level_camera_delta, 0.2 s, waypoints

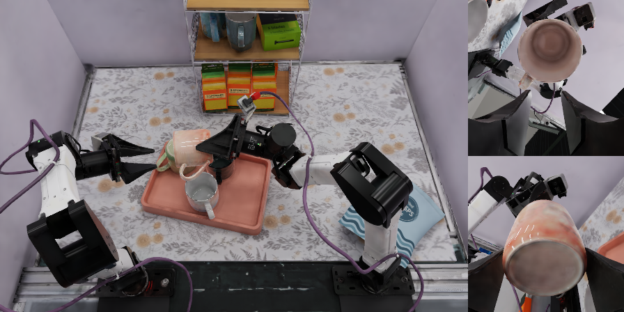R -94 740 461, -96 -18 19, -7 87 48, 86. L -216 722 416, 86 31 42, 2 -82 57, 37. Camera 975, -2 86 50, 100 3 0

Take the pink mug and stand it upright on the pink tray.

R499467499505502511459 L500500500500500500499
